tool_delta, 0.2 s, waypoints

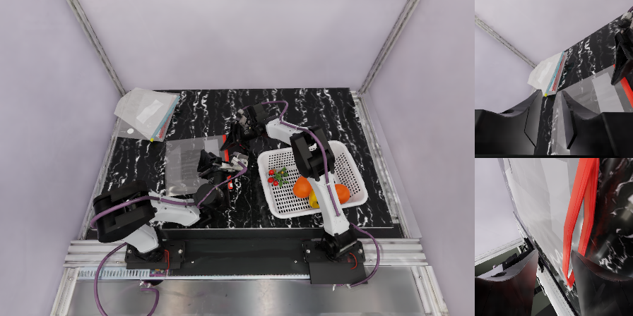R -54 898 569, -85 53 -5, 53 85 5, 44. L -104 722 443, -13 -9 99, 73 67 16, 27. Camera 948, -1 86 51, 100 1 0

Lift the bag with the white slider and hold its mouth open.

R508500515498504498501 L500500500500500500499
